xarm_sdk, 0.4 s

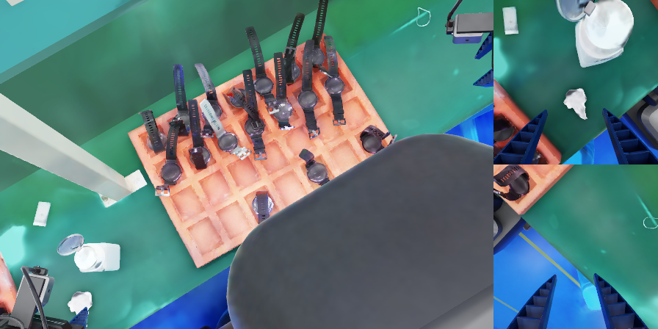R 200 -529 185, 0 0 -100, 76 -65 0, 51. L 227 366 92, 24 -20 -95, -64 -77 0, 76. Camera 129 26 897, 19 -12 -97, -52 -86 0
right.set_servo_cartesian([199.6, -529.2, 184.9, -179.8, 0.0, 49.3])
right.set_gripper_position(428)
left.set_servo_cartesian([226.9, 366.3, 91.8, 179.8, -18.0, -39.6])
left.set_gripper_position(629)

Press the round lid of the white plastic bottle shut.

right.set_servo_cartesian([199.8, -529.2, 185.2, -179.8, 0.0, 49.3])
right.set_gripper_position(417)
left.set_servo_cartesian([227.1, 368.4, 169.8, 180.3, -17.9, -40.0])
left.set_gripper_position(635)
